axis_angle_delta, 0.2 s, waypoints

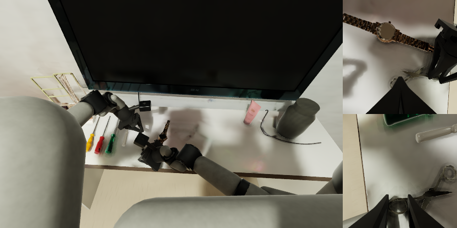R 416 171 13, 25 73 -64, 94 -33 -1, 23. L 502 177 81, -11 -51 -85, -99 -4 15, 0. Base. Camera 63 61 628, 70 -1 -72, -2 -100 0

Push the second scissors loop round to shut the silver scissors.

right position: -0.1 0.0 0.0; gripper: 3.8
left position: 0.0 0.0 0.0; rotation: 0.55 -0.15 0.82 0.2
base: 0.0 0.0 0.0
